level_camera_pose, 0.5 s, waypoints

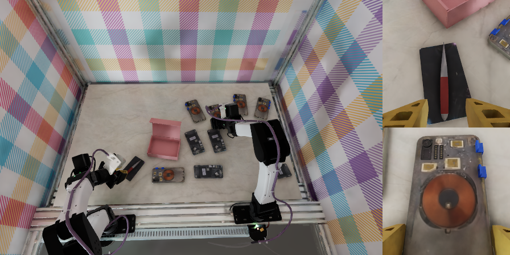R 182 948 623, -19 73 65, 96 0 28, 72. L -285 898 318, 49 71 51, 74 -2 -68, 32. Camera 965, 2 86 52, 100 -2 0
R546737406481573565596500528072 L429724329549571551574498432032

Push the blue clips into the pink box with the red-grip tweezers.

R539722394465568564589502546055 L429724329549571551573498432032
